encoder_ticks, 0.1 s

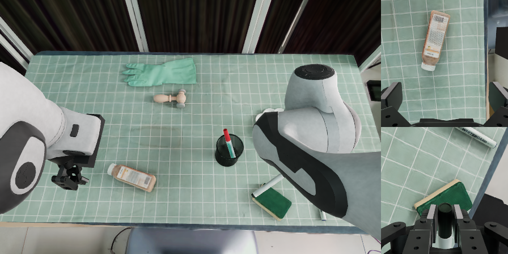R joints -5 -2 7 -139 -10 119 25, 399 -264 174, -30 -17 -94, -83 -45 35, 15. L joints -1 -41 1 -153 -1 113 46, 336 247 322, 1 -3 -100, -100 1 -1, 85. Camera 191 -7 873, 41 5 -91, 8 -100 -2
1996,2030,2128,464,1935,3403,2336,15,2040,1587,2059,311,2035,3335,2572,85

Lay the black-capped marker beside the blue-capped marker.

1984,2052,2115,458,1938,3435,2207,0,2040,1587,2059,311,2035,3335,2572,85
